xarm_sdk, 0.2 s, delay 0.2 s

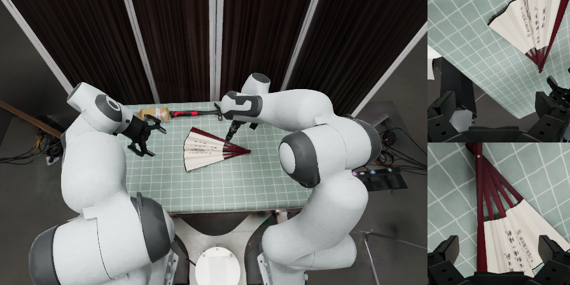R 507 -61 129, -12 27 -96, -88 41 22, 85. L 361 223 292, -5 -59 -81, 89 -39 23, 85. Camera -114 20 1116, 50 0 -86, 0 -100 0
right.set_servo_cartesian([507.3, -61.4, 128.7, 167.0, 10.8, -117.5])
right.set_gripper_position(846)
left.set_servo_cartesian([361.0, 222.7, 291.7, 164.0, 32.8, 57.6])
left.set_gripper_position(849)

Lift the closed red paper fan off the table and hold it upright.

right.set_servo_cartesian([521.1, -62.9, 104.3, 173.6, 1.3, -116.7])
right.set_gripper_position(848)
left.set_servo_cartesian([362.7, 223.9, 291.6, 163.9, 32.8, 57.5])
